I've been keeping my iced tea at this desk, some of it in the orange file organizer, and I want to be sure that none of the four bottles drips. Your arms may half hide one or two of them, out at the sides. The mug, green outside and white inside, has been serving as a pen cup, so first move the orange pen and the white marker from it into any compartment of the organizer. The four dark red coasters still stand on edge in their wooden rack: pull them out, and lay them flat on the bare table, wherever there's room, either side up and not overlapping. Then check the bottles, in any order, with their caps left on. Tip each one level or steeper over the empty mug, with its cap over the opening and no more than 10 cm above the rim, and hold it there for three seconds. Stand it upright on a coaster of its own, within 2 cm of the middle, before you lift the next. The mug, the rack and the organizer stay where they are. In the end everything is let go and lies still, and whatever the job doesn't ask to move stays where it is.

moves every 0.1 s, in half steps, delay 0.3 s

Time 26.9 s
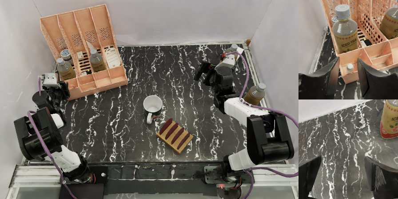C559 R561697403497530595595530493092 L390700394497508600600506502034

L500492503
L500492503
L500492503
L500492503
L500492503
L500492503
L500492503
R492512481484504504460 L505488487499502498500
R483524463467510509460 L509486469494504495500
R467524437451514513460 L512466447494504495500
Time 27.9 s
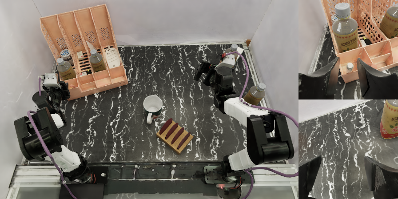C559 R561697403497530595595530493086 L390700394497508600600505503034

R456508421443518516472 L513458432491502494500
R446492408441520518477 L508468440492502496500
R448494397436524517490 L505486452493500497500
R449508384429526514500 L503524473488500494500
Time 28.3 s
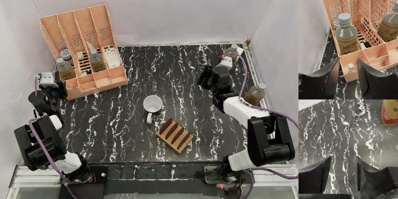C559 R556701397497547588594532486036 L390689389497504600600507503034

R449516377422528512500 L504544485486502490500
R448514365418530509500 L506546491487502492500
R445512358414532507500 L504540492488502494500
R438506345410536505500 L505538494489502495500
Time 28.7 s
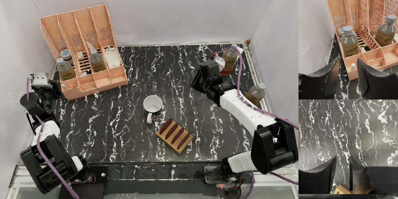C559 R544697384495568573589536472026 L390683384496502600600508504034

R432496337408538502500 L504536495491502494500
R421490338410538501500 L504532495492500496500
R419490342411536500500 L502526496493500497500
R428502365424532498500 L502518499
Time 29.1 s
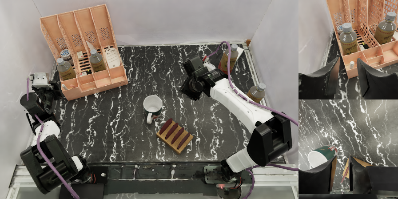C559 R530695368496589545583528452026 L390684384497504600600507503034

R435510389437526498500 L498510501
R462538419454520494500 L498504501
R478560445467514492500
R500560463479510491500
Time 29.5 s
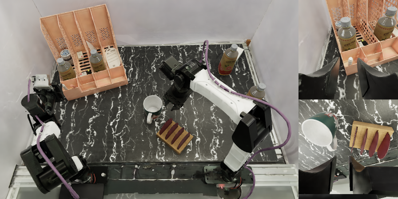C559 R512695351495599512577512437026 L390687383497507600600505503034

R515558470485506489500
R515538477489504491500
R510520483493504493500
R508510484493502493500
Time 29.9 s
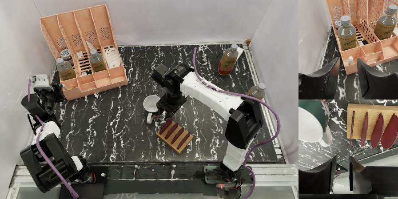C559 R511702347497600504574505433026 L390688383497507600600506503034

R510510483493502493500
R512510479490502493500
R512510479490502493500
R513510481490502493500
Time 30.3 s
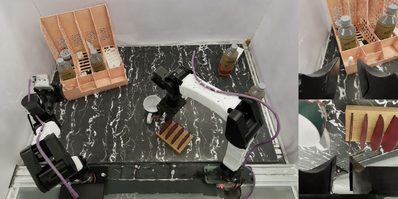C559 R510703347496600504574506433026 L390688383497507600600506503034

R513508481491502491500
R512506486493502493500
R509504491495500496500
R505504497
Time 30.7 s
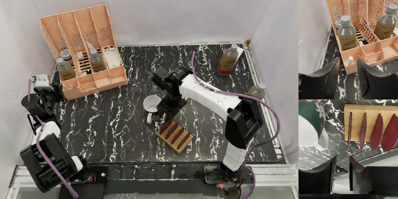C559 R511704346498600502574503433026 L390688383497507600600506503034

hold
hold
hold
hold
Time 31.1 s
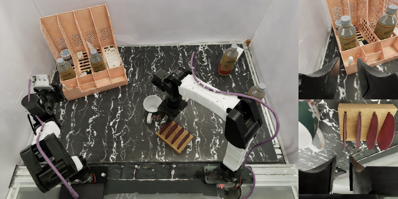C559 R512704344499600500574500432026 L390688383497507600600506503034

R491520509502500503500
R484540512
R484554512503498505500
R483556514506498505500
R488544511506500505500
R491532509506500505500
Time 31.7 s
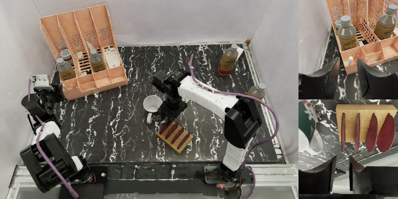C559 R512711344501600498574498432026 L390688383497507600600506503034

R490516510506500505500
R490508510506500505500
R488500511506500505500
R490498510505500504500
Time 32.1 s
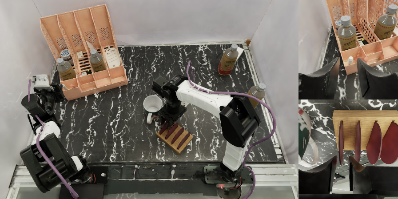C559 R512716343501600498574498432026 L390688383497507600600506503034

R491498509
R492498506
R492498506505500504475
R493498505504500502475
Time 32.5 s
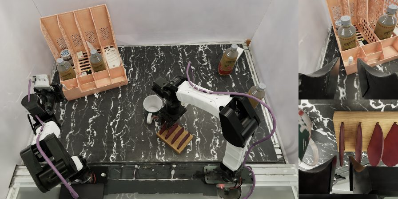C559 R512716344500600498574499432026 L390688383497507600600506503034

R495498503501500502485
R497498502
R497498502
R498498504
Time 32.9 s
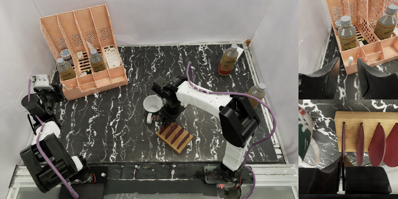C559 R511716344500600499574500433003 L390688383497507600600506503034

R501468502
R505440497
R510414493
R513398488
R517386486
R517380486
R513408488
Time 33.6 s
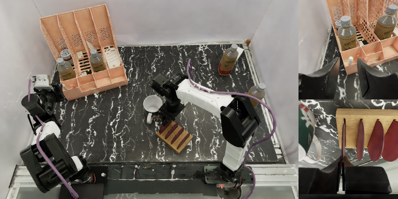C559 R511708344499600500574500432003 L390688383497507600600506503034

R513442491
R515472487497500495499
R515484490
R510484493
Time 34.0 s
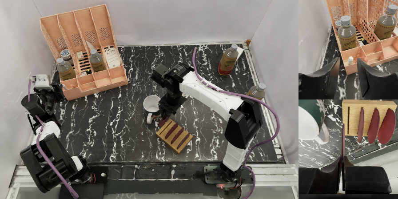C559 R511697345498600501574503432003 L390688383497507600600506503034

R508484494
R507484495
R507484495
R505486497
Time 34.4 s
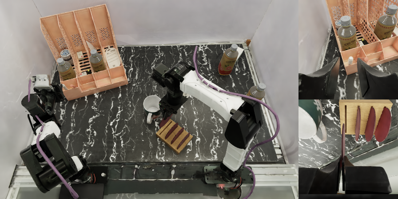C559 R511697344499600500574501432003 L390688383497507600600506503034

R504488499
R504494499
R503496500
hold
